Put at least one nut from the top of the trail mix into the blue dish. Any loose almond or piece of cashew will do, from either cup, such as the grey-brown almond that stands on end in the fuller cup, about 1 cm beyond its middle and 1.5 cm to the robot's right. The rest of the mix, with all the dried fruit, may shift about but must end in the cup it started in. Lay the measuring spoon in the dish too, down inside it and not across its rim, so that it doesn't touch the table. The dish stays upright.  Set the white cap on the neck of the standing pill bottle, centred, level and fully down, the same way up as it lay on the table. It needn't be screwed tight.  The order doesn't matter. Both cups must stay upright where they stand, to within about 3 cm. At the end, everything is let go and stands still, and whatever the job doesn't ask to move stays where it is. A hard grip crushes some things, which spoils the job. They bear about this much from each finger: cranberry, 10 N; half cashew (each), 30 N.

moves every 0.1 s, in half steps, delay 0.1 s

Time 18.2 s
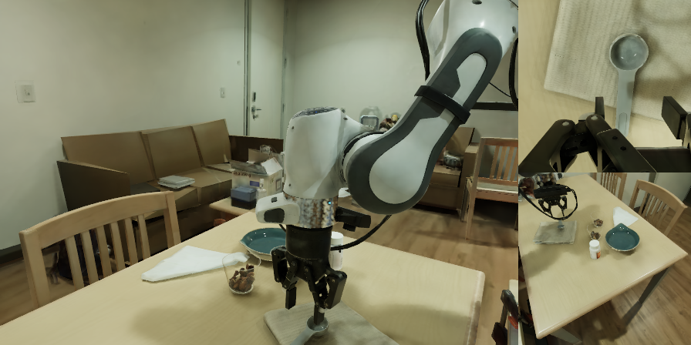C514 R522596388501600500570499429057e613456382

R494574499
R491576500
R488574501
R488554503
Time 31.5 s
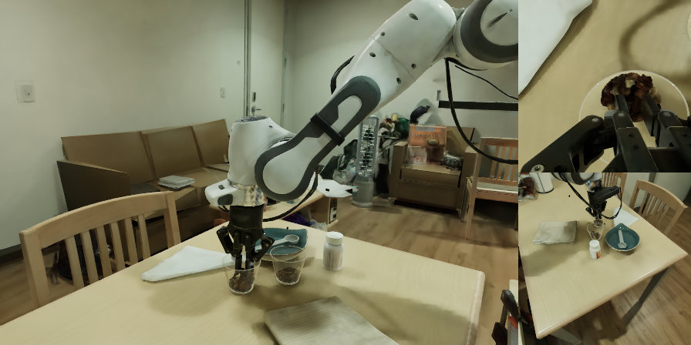C514 R493603438497600507592506461020e593477402

R490510506
R493512505
R496514505
R498514504
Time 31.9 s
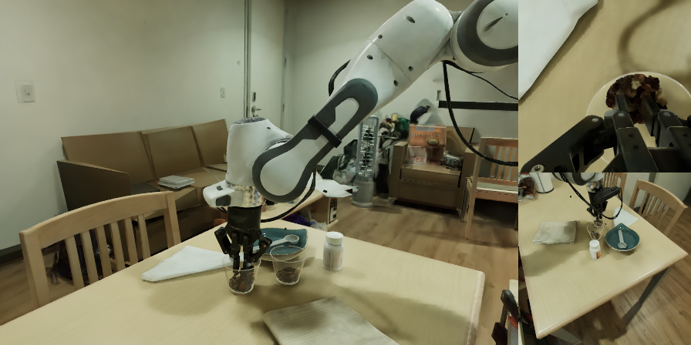C514 R492604439496600508592506461020e592478402

R499514502
R501514503
R499510502
R499506502
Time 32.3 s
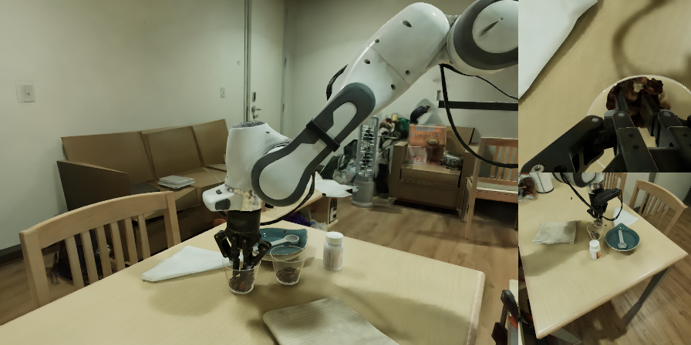C514 R492606439497600507592506461020e591479403

R501506503
R501506503
R501506503
R502506501
R502506501
R502506501
R502506501
R502506501
R502506501
R502504501
R502504501
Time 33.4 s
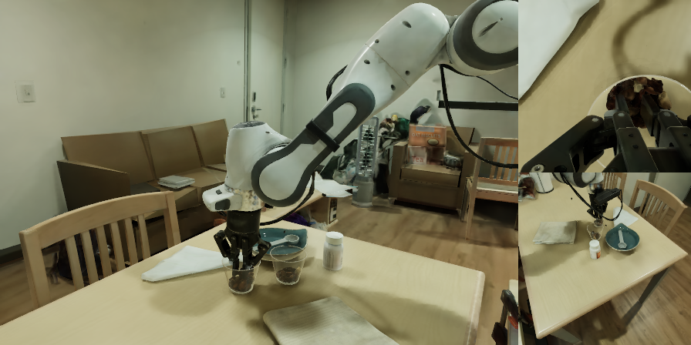C514 R492606439496600508592506462020e591479403

R502504501500500500482
R502504501500500500482
R502506501501500498484
R504504497501500498492
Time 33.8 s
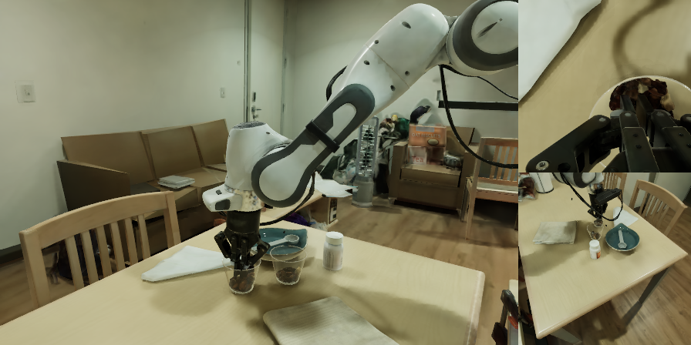C514 R491606439496600508592507462011e591479403

R504504497501500498492
R504504497501500498492
R504502497
R504502497
R504502497
R504502497
R505492498
